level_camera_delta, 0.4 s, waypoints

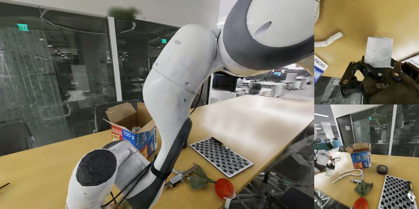R -265 481 278, -41 88 23, -46 1 -89, 83. Camera 531, -1 29 96, 100 3 0

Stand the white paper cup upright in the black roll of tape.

R552474548509519509500
